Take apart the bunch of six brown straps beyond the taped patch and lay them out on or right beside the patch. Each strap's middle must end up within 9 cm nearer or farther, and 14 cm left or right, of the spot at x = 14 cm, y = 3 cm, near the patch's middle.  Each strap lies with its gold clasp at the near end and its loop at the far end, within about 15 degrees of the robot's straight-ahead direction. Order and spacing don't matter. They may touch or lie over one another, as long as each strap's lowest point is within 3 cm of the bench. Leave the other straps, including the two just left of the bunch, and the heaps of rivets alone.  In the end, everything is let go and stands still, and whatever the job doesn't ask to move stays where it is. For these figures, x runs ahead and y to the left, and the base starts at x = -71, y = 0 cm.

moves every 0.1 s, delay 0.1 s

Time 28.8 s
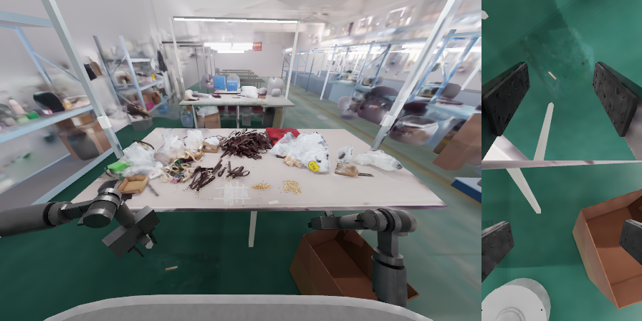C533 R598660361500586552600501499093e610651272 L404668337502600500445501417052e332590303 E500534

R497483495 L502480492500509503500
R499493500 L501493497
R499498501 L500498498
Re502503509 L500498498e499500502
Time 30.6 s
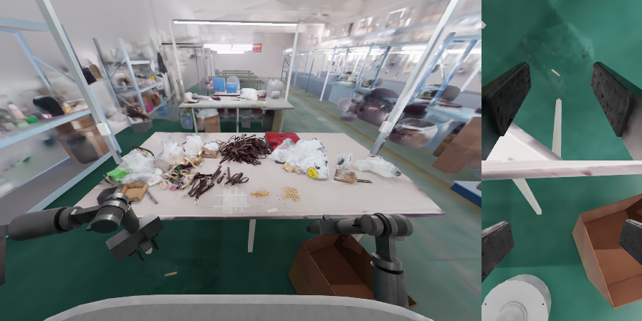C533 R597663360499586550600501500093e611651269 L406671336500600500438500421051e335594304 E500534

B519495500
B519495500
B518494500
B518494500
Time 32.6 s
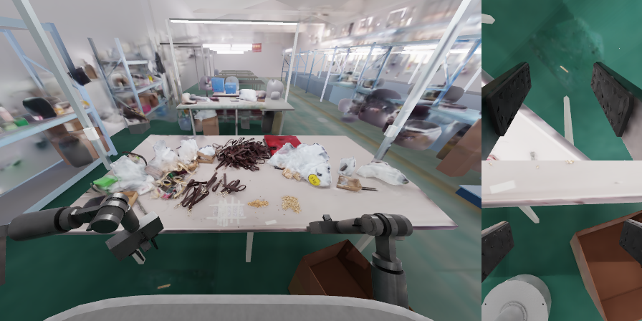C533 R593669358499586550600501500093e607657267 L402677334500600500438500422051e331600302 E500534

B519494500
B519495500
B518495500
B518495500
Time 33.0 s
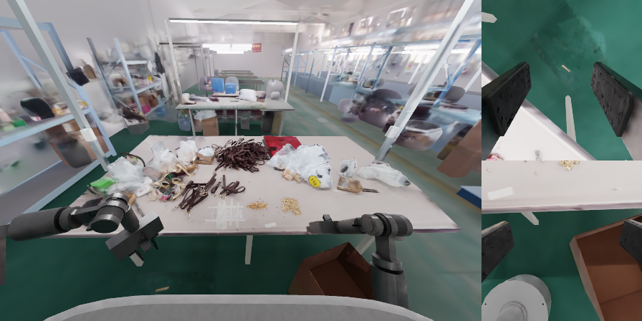C534 R595665358500586550600501499093e608652266 L404672336500600500437500422051e333595305 E500534

B518494500
B518494500
B518494500
B518494500
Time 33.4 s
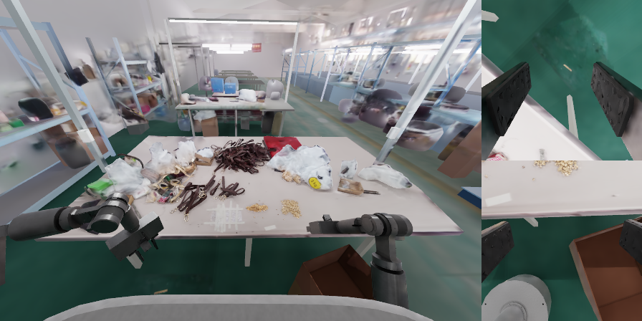C532 R596663363499586550600501501093e611650272 L406670338500600500438500421051e335593306 E500534

B518494500
B519494500
B519495500
B519495500
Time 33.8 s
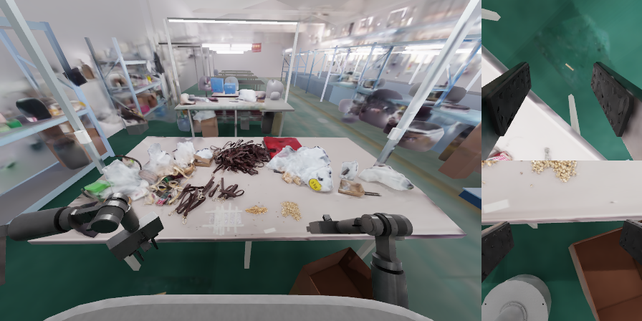C533 R594667356499586550600501500093e608655265 L403675332500600500438500422051e332598300 E500534

B518495500
B518494500
B518494500
B518494500
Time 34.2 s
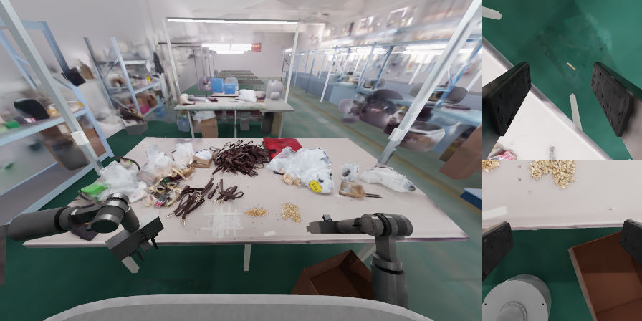C534 R595669357499586550600501500093e609656266 L404677333500600500438500422051e334599301 E500534

B518494500
B518495500
B518495500
B518495500
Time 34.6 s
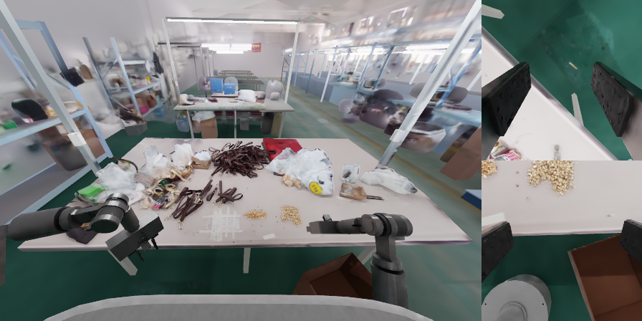C534 R595669357499586550600501500093e608657265 L404677333500600500438500422051e333600302 E500534

B519494500
B519494500
B519494500
B518494500
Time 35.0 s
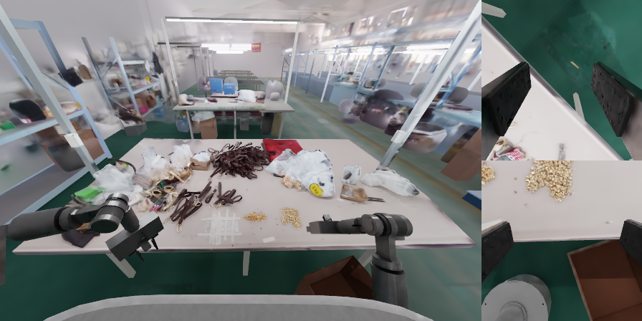C533 R596671361499586550600501500093e610658270 L405678337500600500438500421051e335601305 E500534

B518494500
B518495500
B518495500
B518495500
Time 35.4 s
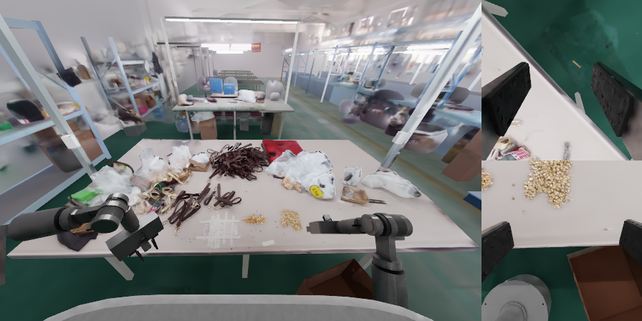C533 R590668362499586550600501500093e604656271 L399676338500600500438500422051e329599307 E500534

B518494500
B518494500
B519494500
B519494500
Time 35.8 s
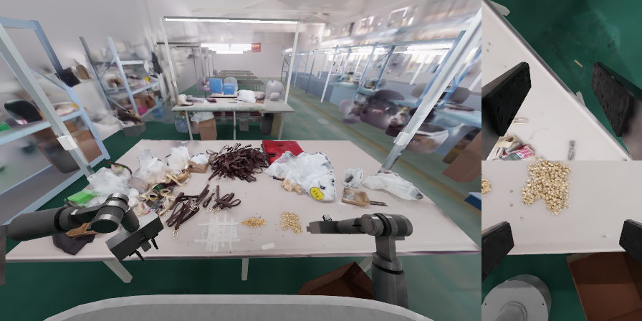C533 R597668360499586550600501500093e611655269 L406675336500600500438500421051e336598304 E500534

B519494500
B518495500
B518495500
B518495500
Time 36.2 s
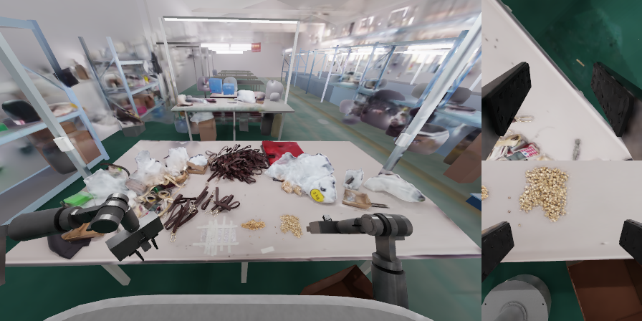C534 R590673357499586550600501501093e605660266 L400680331500600500439500421051e330603299 E500534

B518494500
B518494500
B518494500
B518494500
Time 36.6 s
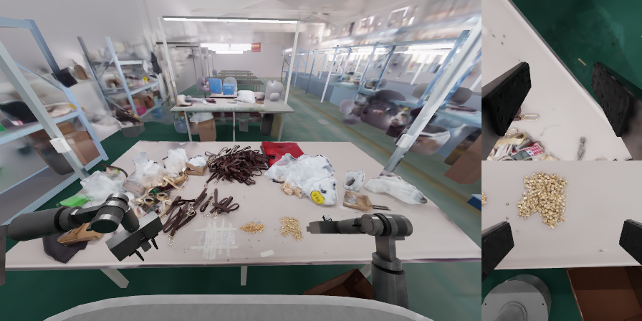C533 R596667361499586550600501501093e611655270 L406675335500600500439500421051e335598303 E500534

B519494500
B519495500
B519495500
B518495500
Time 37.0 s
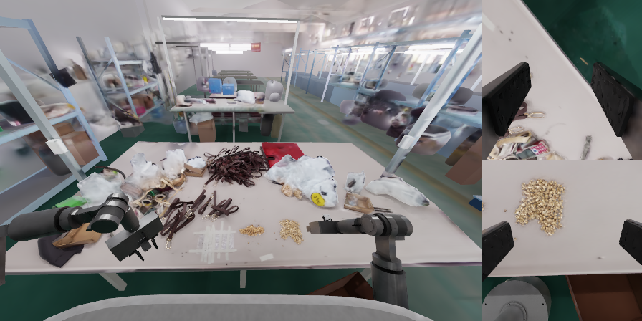C533 R596669360499586550600501500093e610657268 L406677335500600500438500421051e335600303 E500534

B518494500
B518494500
B518494500
B518494500
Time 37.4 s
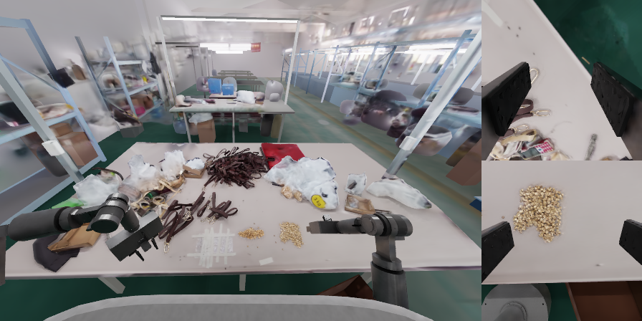C533 R596670360499586550600501500093e609657269 L405678336500600500438500422051e334600304 E500534

B518495500
B518495500
B518495500
B519494500
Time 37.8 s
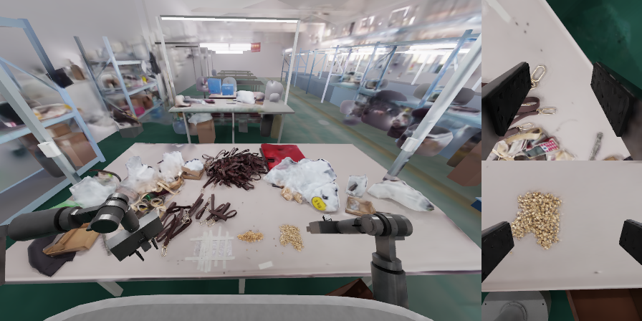C533 R597669359499586550600501500093e611656268 L406677334500600500438500421051e335599303 E500534

B519494500
B519494500
B518494500
B518494500
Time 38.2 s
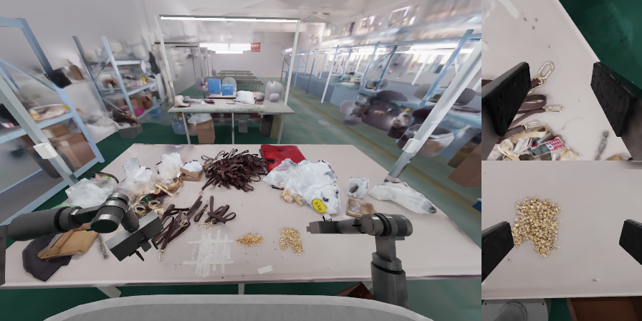C533 R596670356499586550600501500093e610658265 L405678332500600500438500421051e334601300 E500534

B518494500
B518495500
B518495500
B518495500
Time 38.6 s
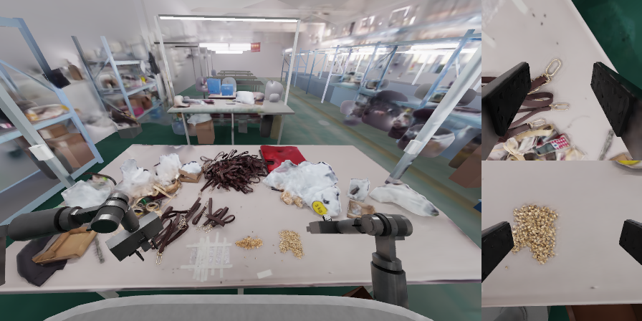C534 R595669358500586550600501500093e609656267 L404677335500600500438500422051e333599304 E500534

B518494500
B519494500
B519494500
B519494500
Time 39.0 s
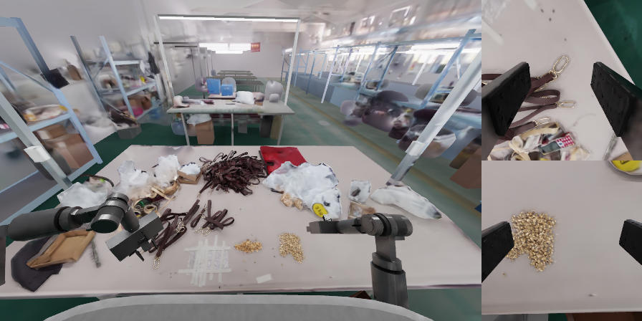C534 R595668358499586550600501501093e609656267 L404676334500600500438500421051e334599302 E500534

B518495500
B518495500
B518495500
B518494500
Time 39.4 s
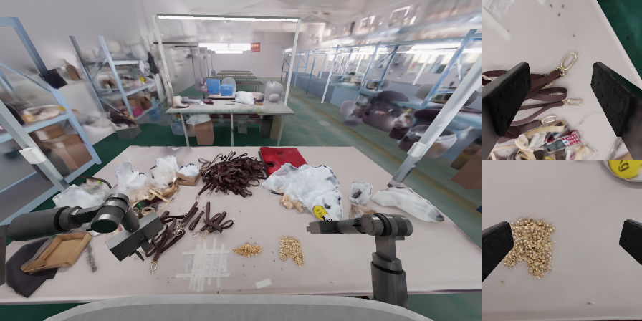C534 R596668359499586550600501500093e610655268 L406676335500600500438500421051e335598303 E500534

B518494500
B518494500
B518494500
B519494500
